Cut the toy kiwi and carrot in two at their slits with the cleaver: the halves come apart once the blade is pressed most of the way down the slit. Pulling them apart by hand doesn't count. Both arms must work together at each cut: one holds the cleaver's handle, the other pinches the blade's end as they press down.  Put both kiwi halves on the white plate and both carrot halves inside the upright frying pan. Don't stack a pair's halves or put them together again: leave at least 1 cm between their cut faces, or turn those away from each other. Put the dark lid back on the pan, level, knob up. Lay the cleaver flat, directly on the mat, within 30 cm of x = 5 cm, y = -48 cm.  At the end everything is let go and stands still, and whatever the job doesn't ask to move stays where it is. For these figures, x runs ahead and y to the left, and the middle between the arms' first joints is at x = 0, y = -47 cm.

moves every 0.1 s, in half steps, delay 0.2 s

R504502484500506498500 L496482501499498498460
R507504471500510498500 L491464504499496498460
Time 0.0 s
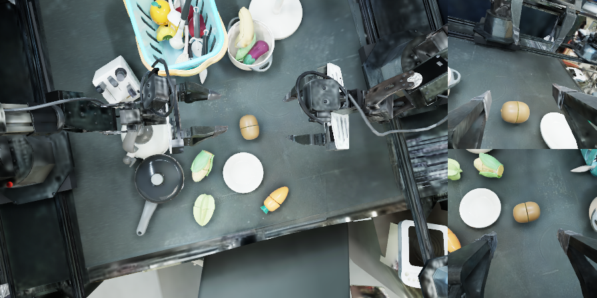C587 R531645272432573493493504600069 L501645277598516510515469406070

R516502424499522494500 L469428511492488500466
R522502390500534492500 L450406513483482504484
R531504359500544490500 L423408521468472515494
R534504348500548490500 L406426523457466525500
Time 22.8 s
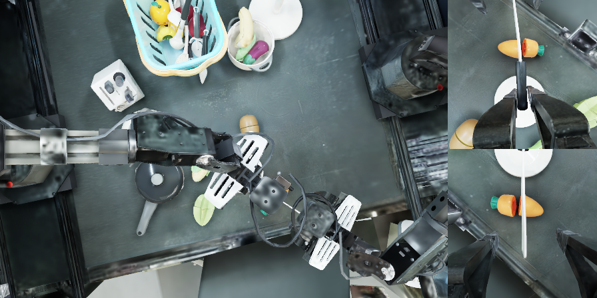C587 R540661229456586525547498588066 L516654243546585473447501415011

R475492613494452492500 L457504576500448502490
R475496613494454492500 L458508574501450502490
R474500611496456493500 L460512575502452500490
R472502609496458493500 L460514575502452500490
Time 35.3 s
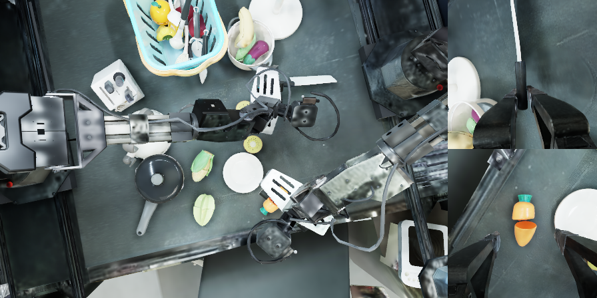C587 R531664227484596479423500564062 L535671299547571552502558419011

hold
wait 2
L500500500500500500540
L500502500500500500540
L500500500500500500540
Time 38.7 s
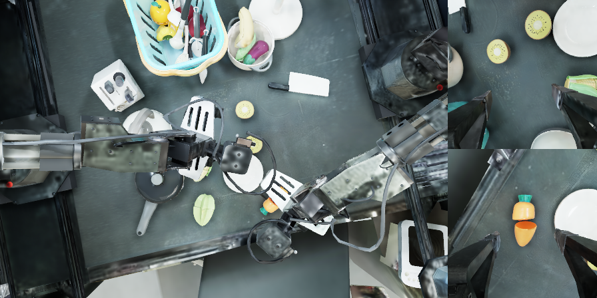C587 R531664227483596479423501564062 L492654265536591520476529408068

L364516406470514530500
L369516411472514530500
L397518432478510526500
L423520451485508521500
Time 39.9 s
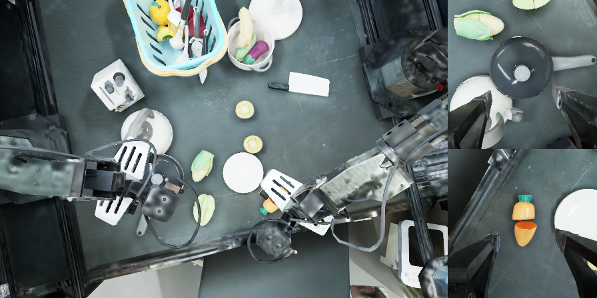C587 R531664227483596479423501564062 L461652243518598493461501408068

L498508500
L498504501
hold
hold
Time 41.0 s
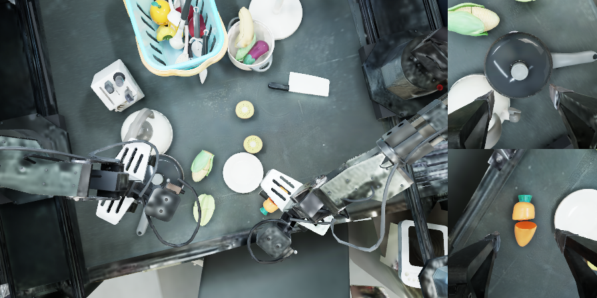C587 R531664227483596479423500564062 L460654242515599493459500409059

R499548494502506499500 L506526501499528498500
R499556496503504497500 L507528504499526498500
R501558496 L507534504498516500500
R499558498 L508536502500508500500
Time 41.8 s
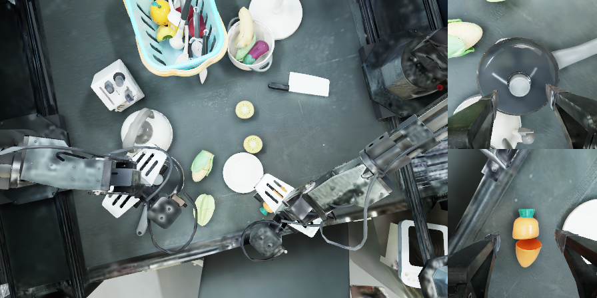C587 R528675224482596479425500566062 L461665241513599489438500422054

R504522501 L502508499
R502516500
R504516501
R501516502
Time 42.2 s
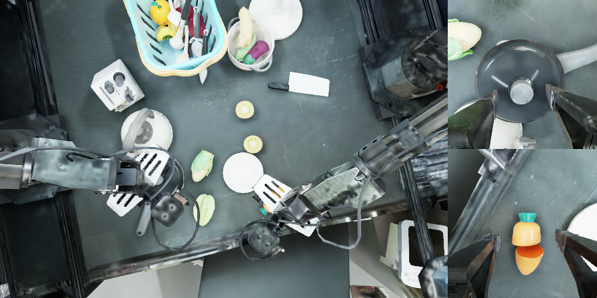C587 R528677224482596479425500566062 L462668241513599489438500421054

R503514503
R502510500
R502506500
R502504500
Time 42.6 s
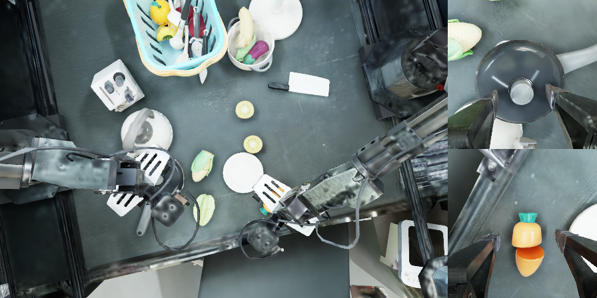C587 R528678224482596480425500566062 L462668241513599489438500421054

hold
hold
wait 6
R500500502500502500460 L500500500500500500460
R500500502500502500460 L500500500500500500460
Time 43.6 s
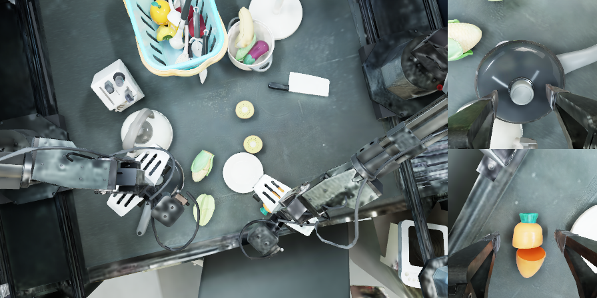C587 R529679224483596480425501567062 L462668241513599489438500421054

R500500502500500500471 L500500500500500500472
R500500502500500500486 L500500500500500500488
R500500500500500500487 L500500500500500500488
R500500500500500500487 L500500500500500500488
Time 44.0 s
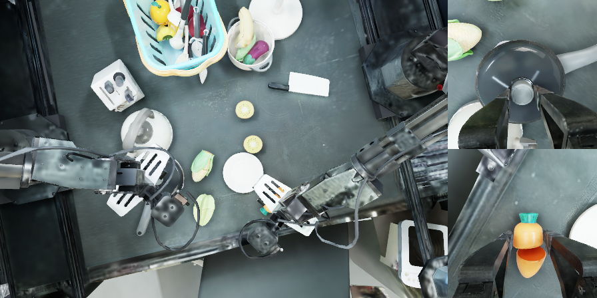C587 R529679224483596480426501567033 L462668241513599489438500421026

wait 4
R500488500 L500490500
R500476502 L500480498
R483444504497506503490 L503466478500504500490
R464416504494514507490 L510452457499506496490
R415410511489534514490 L498454421499514496490
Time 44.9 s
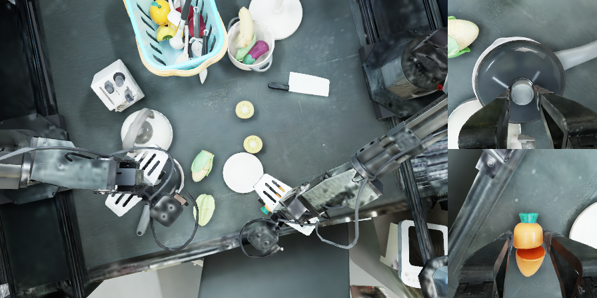C587 R529678225484597481426501567033 L461667241512599489438499422026

R376416522483552519490 L481462399499522496490
R346438533480564522490 L451470396499534496490
R333458538480566522490 L426476404499540496490
R329478536480568522490 L402486427500542498490
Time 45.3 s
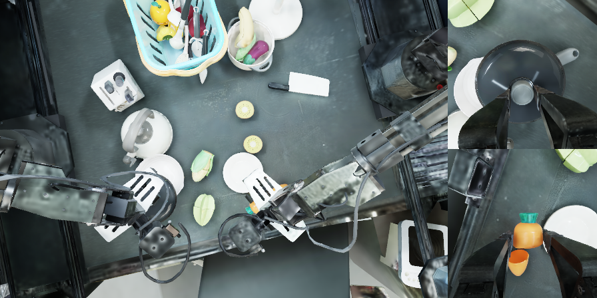C587 R512664227470593480447502585033 L457660225511599487428499431026

R329486538480568524490 L388492445500544498490
R335498537482566524490 L379500471500542500490
R337502537482564523490 L373504488500542500490
R369506531488550518490 L382510519500536500490
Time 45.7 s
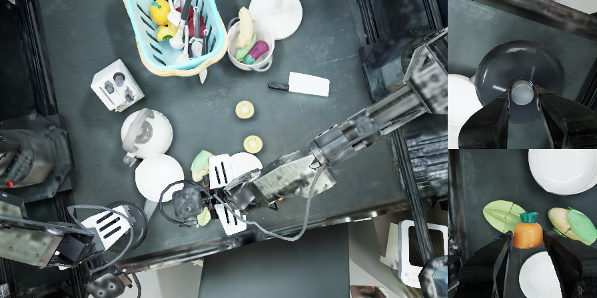C587 R484664233451586486488509599033 L438659214508598485412500453026

R401506526492536515490 L391514542500530500490
R443498515497518512490 L425514548500518500490
R471490510498508508490 L451512542502510500490
R485482505 L476508525
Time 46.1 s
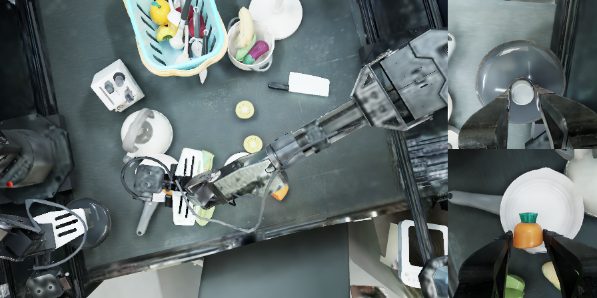C587 R466668237443582495513515598033 L419660219506598483404500470026

R487482503 L489506512
R489482504 L499504506
R489482504 L501504504
R491486502 L501502502
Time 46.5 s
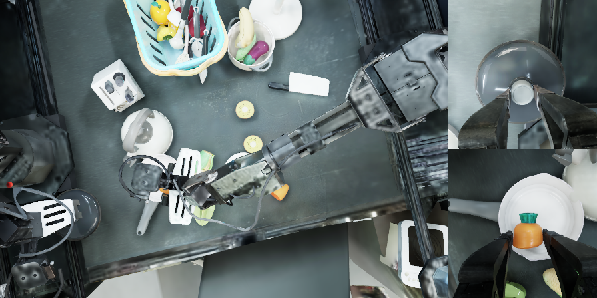C587 R466668237442581495513515598033 L416661221506598483404501472026

R493490503 L501502502
R495492503
R497494503
R500494502
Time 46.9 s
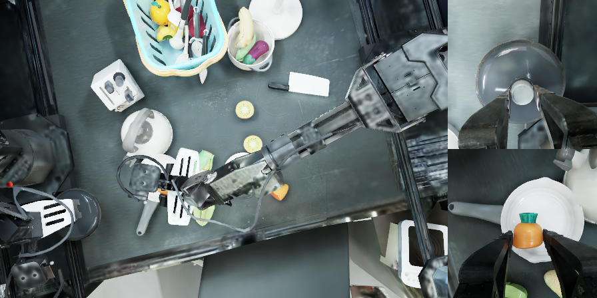C587 R465667237441581495513515598033 L416661221505598483404501473026

R500496500
hold
R500496500
R500496500
R500494500
hold
R500496498
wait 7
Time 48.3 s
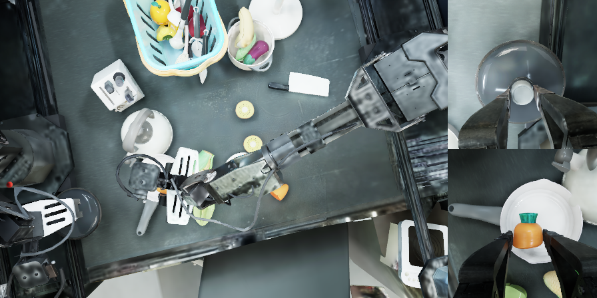C587 R464667237441581495513516598033 L416661222505599484404500472026

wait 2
R494504501
R485506503
R470514503
R459532507
R463556508
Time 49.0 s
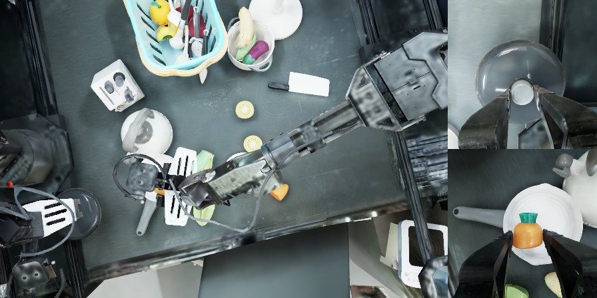C587 R462664237439579494513517598033 L416661222505598484404500472026

R469564509503500495490
R485564505
R496564501
R500556498
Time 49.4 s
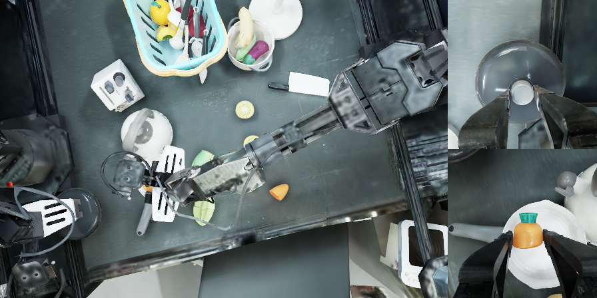C587 R456669238440580495513517598033 L416661222505598484404500472026

R500548500
R502540500
R504532501
R504530501
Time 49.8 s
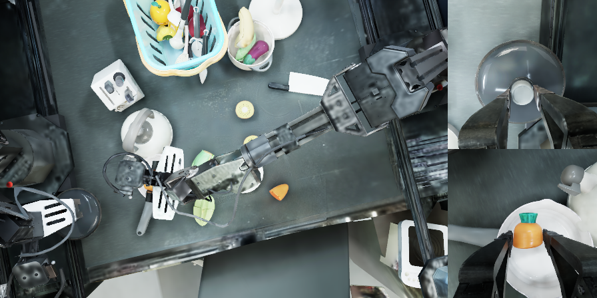C587 R456673238440580495513516598033 L416661222505598483404500472026

R504530501
R504530501
R504530501
R502522500
R502510500
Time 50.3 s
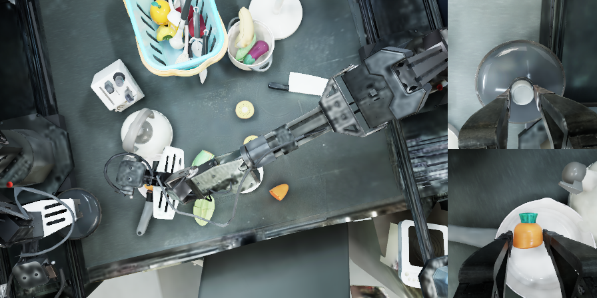C587 R456675238440580495513516598033 L416661222505598483404500472026

hold
hold
hold
hold
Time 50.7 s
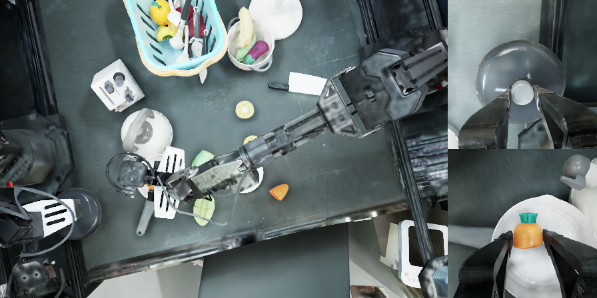C587 R456677238441581495513515598033 L416661222505598483404500472026

R500502500500500500514
R500502500500500500508
hold
hold
hold
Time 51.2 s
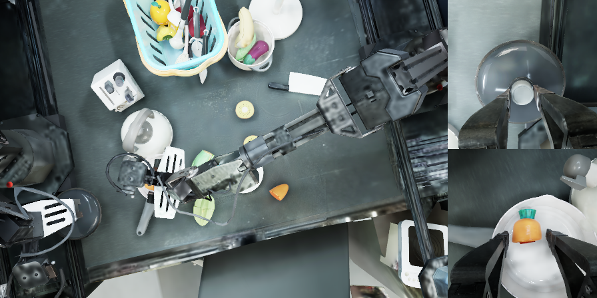C587 R456677238441580495513515598041 L416661222505598483404500472026

hold
R502500500
R502496500
R508482500
R512462501
R535436500500494498500
R552406496502488499500
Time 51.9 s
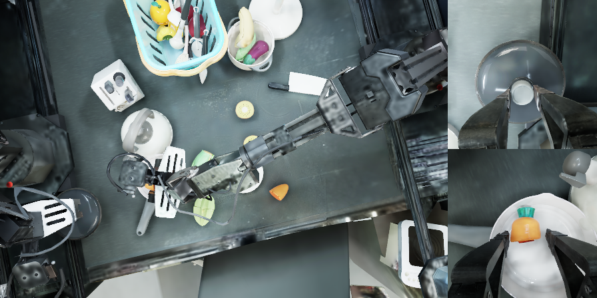C587 R457678239442581496513515598041 L416661222505598483404500472026

R589402488505474495500
R624416480509462490500
R650440474510456486500
R661456472510452484500
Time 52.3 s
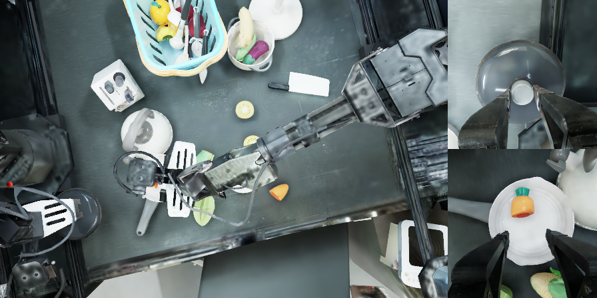C587 R468668240446584494504510599041 L416661222505598483404500472026

R668474476510452484500
R667480480510452484500
R669488482512452482500
R669496482512452482500
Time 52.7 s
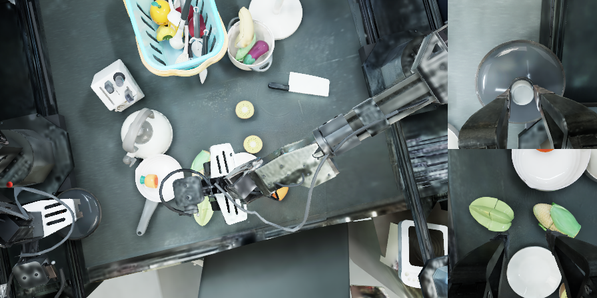C587 R498662236459590485472503596041 L416661222505598483404500472026

R662506483512454482500
R656514484512456482500
R620518489510468486500
R586518492507476489500
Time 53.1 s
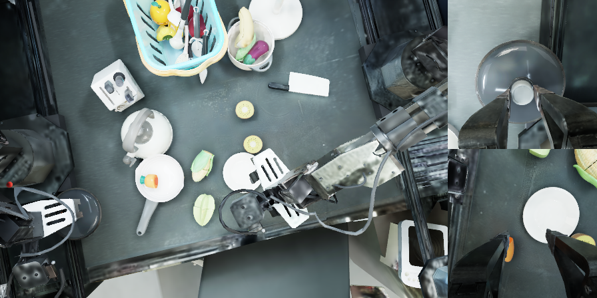C587 R522662234471594483449500586041 L416661222505598483404500472026

R548512497504488493500
R525506500501494496500
R513500499
R509500498
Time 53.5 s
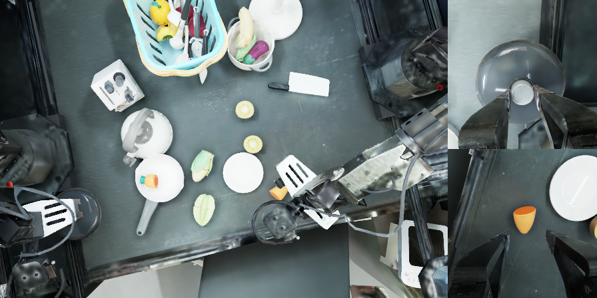C587 R535664233479596483438500579041 L416661222505598483404500472026

R509500498
R509500498
R507500497
R505500497
hold
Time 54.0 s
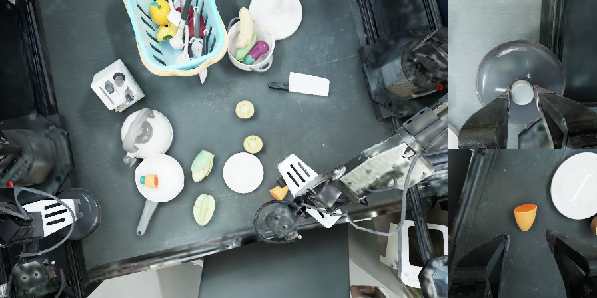C587 R536664233479596483438500578041 L416661222505598483404500472026

hold
hold
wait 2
R498504501500502500522
R498508500500504500522
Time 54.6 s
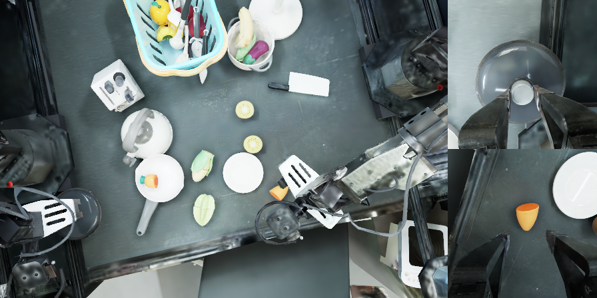C587 R537664233479596483437500578041 L416661222505598483404500472026

R494518499500506500513
R494530501500508498500
R494542501503508497500
R492548500503508497500
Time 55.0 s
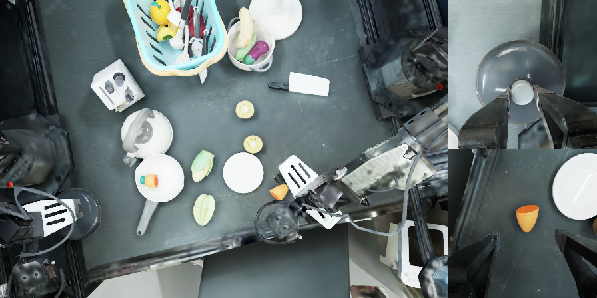C587 R536665232478596482439501579062 L416661222505598483404500472026

R490550500502506499500
R490550500
R490550498
R490548498
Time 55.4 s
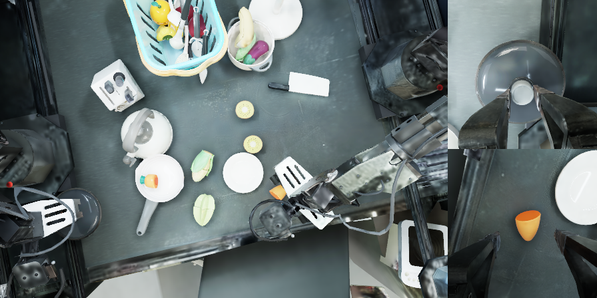C587 R534672232478596483442501581062 L416661222505598483404500472026

R492538500
R494530501
R495520503
R495514503
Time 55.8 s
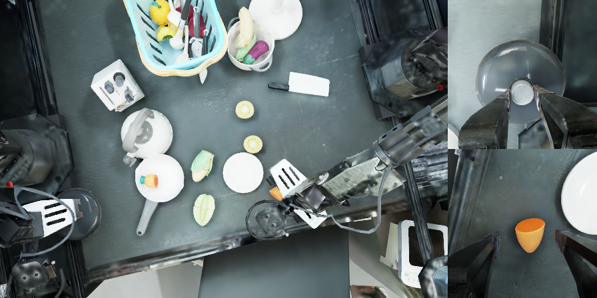C587 R534677231478596484441500581062 L416661222505598483404500472026

R497512505
R497510505
R497510505
R497510505
R497508503
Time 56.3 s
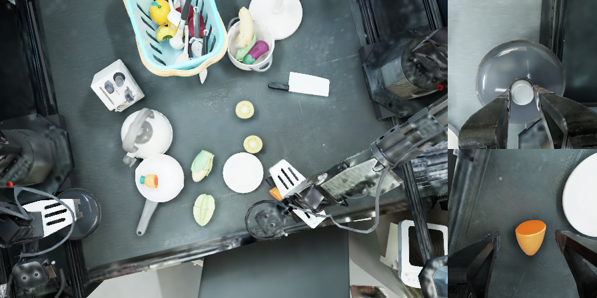C587 R534678231478596484441500581062 L416661222505598483404500472026

R498504501
R496502501
hold
hold
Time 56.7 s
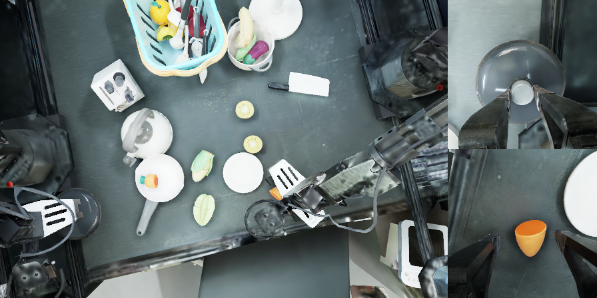C587 R534679231479596484442500581062 L416661222505598483404500472026

hold
hold
hold
hold
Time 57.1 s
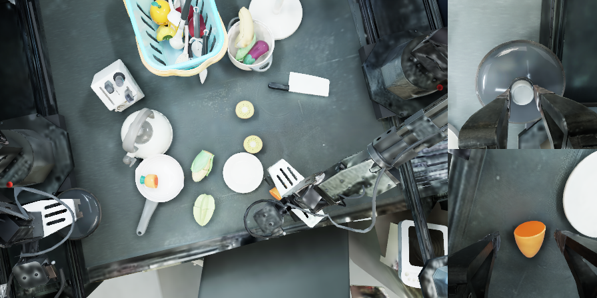C587 R533679231479596484442500581062 L416661222505598483404500472026

hold
R502500500500500500460
R500498500500500500460
R500500500500500500471
R500500500500500500488
R501500502500500500489
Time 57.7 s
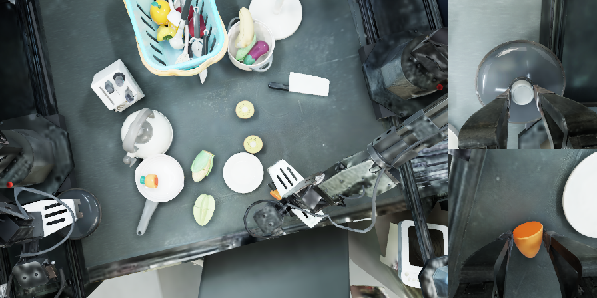C587 R533679231479596484442500582032 L416661222505598483404500472026

R502500500500500500489
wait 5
R500486500
R500476500
R485446503
R469420503500504502490
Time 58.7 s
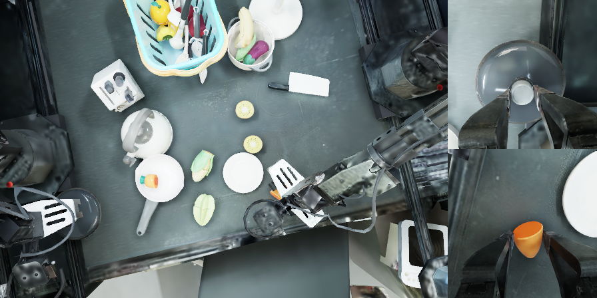C587 R534679231479597485442500582031 L416661222505598483404500472026

R425416515499510506490
R388424523500514508490
R356444536500520508490
R344466541503522507490
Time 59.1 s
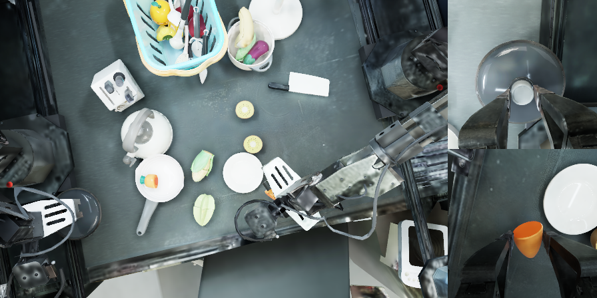C587 R523666233477596486446499584031 L416661222505598483404500472026

R340484542505522505490
R336490541504522507490
R343492539504520507490
R348494536504518507490
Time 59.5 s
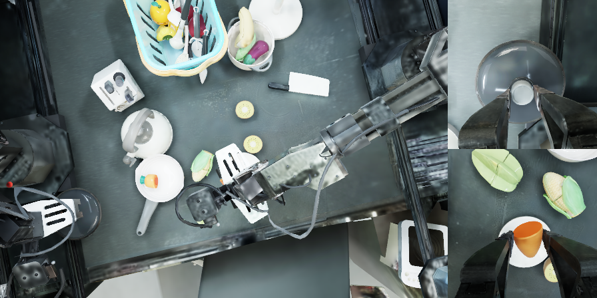C587 R499663240472596491457496590031 L416661222505598483404500472026

R384494528503514507490
R417492521501510504490
R457488508
R481488502
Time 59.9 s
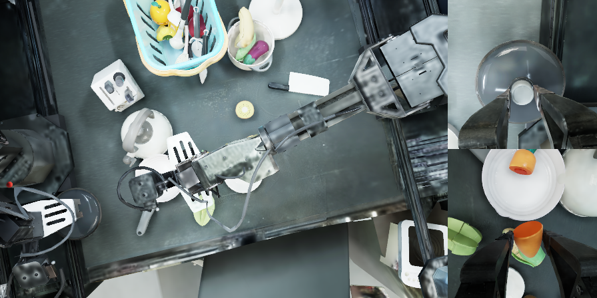C587 R475664246469595497468493595031 L416661222505598483404500472026

R493486496
R495488497
R495486495
R497486495
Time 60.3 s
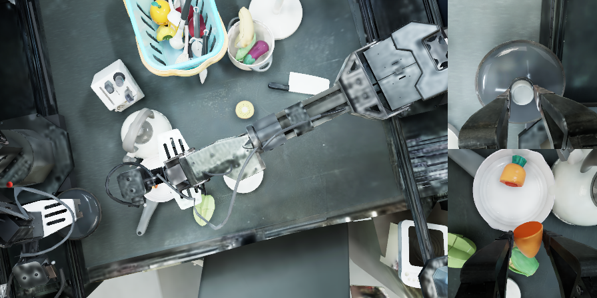C587 R472664247469595497470493595031 L416661222505598483404500472026

R497490497
R499492498
R499492498
R500496500
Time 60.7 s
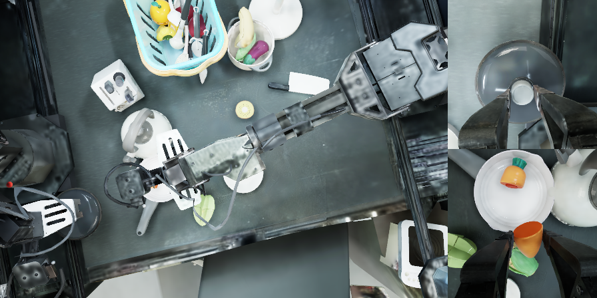C587 R471663247468595497470493595031 L416661222505598483404500472026

R500494500
R500496498
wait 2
R499498496501486504490
R497500493501474506490
R493500484502446511490
R490496481502424517490
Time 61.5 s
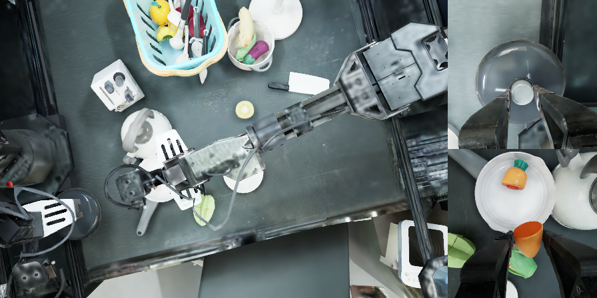C587 R471664246467594496464491593031 L416661222505598483404500472026

R487498478502408519490
R486496480499402520490
R486498482500402518490
R486502480498402518490
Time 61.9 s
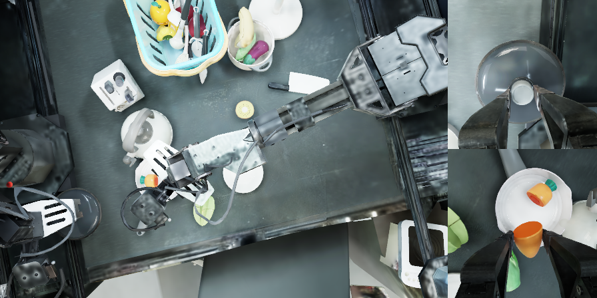C587 R469665241465591478418481554031 L416661222505598483404500472026

R487508476498402516490
R489520477501402513490
R490528481500422508490
R493536488499440504490
